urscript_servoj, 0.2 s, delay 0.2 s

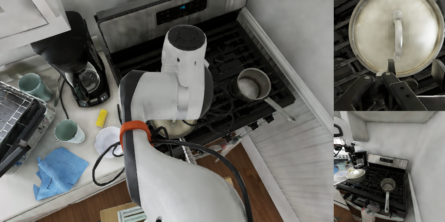R joints -19 -28 8 -144 4 120 2, 402 -70 265, 5 1 -100, 26 97 2, 49. Camera 152 30 894, 33 -11 -94, -24 -97 2
servoj([-0.3252, -0.4940, 0.1363, -2.5178, 0.0771, 2.0878, 0.0313])
rq_move(113)

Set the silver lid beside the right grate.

servoj([-0.3317, -0.4643, 0.1324, -2.4957, 0.0498, 2.0422, 0.0334])
rq_move(112)
